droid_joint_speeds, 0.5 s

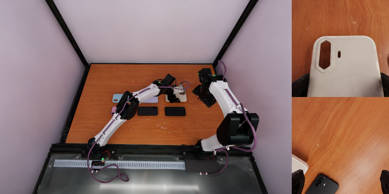R joints 2 87 73 -66 16 55, 299 -343 144, 15 -27 -95, -83 -56 2, 89. L joints -46 153 132 -31 30 34, 385 -219 33, 2 -73 -68, -100 0 -3, 75. Camera -118 0 851, 52 2 -85, 2 -100 -2

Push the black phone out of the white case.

[0.00, -0.01, -0.01, 0.01, 0.00, -0.01, 0.00, 0.00, 0.01, 0.02, -0.02, 0.00, 0.01, 0.62]
